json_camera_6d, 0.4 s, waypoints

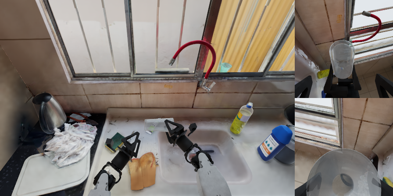R 93 131 705, -62 -63 46, 0 58 81, 65. L -45 184 661, 58 -66 48, 1 -58 -81, 89. Base. Camera 843, 0 -77 -64
{"right": {"position": [0.093, 0.131, 0.705], "rotation": [0.781, -0.510, 0.361, 0.004, 0.581, 0.814], "gripper": 0.065}, "left": {"position": [-0.045, 0.184, 0.661], "rotation": [-0.817, -0.474, 0.328, 0.010, -0.580, -0.814], "gripper": 0.089}, "base": [0.000, 0.000, 0.000]}

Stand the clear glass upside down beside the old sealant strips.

{"right": {"position": [0.093, 0.129, 0.704], "rotation": [0.788, -0.497, 0.363, -0.009, 0.581, 0.814], "gripper": 0.024}, "left": {"position": [-0.017, 0.160, 0.680], "rotation": [-0.817, -0.473, 0.331, 0.002, -0.575, -0.818], "gripper": 0.089}, "base": [0.000, 0.000, 0.000]}
